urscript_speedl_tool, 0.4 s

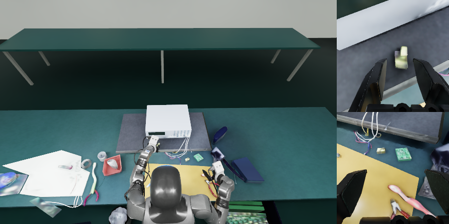R 270 956 370, -36 56 74, 91 6 40, 82. L -73 995 553, 27 69 67, 92 1 -38, 37. Camera 1111, 1 75 66, 100 -1 0

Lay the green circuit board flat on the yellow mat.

speedl(in_tool([0.000, 0.000, 0.000, 0.00, 0.00, 0.00]), a=5) # right
rq_move(0) # right
speedl(in_tool([0.040, 0.002, -0.175, 0.00, 0.38, 0.01]), a=5) # left
rq_move(136) # left
